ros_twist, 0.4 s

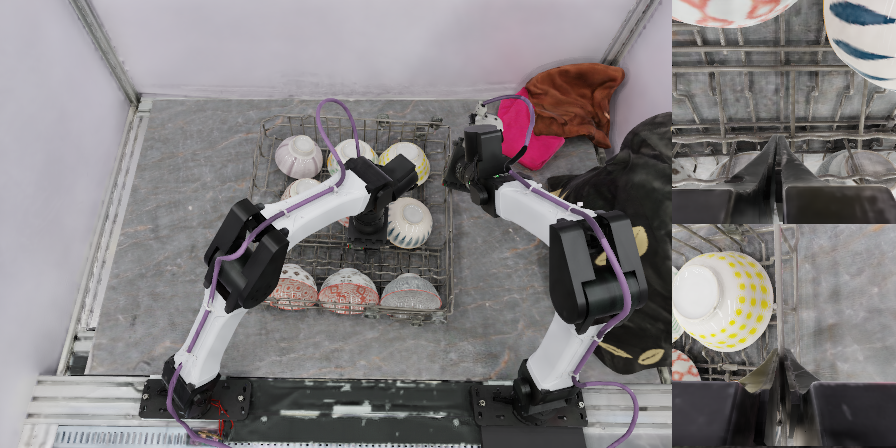R 465 -191 92, 76 10 -64, -9 -96 -26, 5. L 281 -12 58, 8 -3 -100, -8 -100 3, 0. Camera -143 26 978, 48 2 -88, 2 -100 -2

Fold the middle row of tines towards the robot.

right_twist: {linear: {x: 0.000, y: 0.000, z: 0.000}, angular: {x: 0.00, y: 0.00, z: 0.00}}
right_gripper: {position: 0.000}
left_twist: {linear: {x: 0.000, y: 0.012, z: -0.049}, angular: {x: 0.10, y: 0.04, z: 0.00}}
left_gripper: {position: 0.000}
